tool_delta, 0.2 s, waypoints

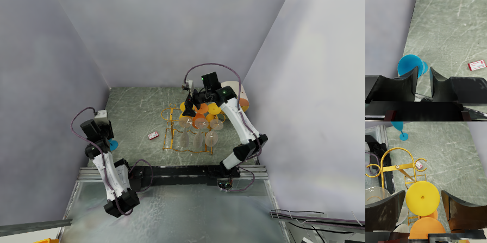R 40 623 473, -82 55 15, 18 1 98, 87. L -400 745 382, -26 55 80, 97 12 23, 27. Camera 961, 3 85 52, 100 -4 0

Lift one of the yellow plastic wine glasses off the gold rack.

R500499499499501499473 L500500500499499500501
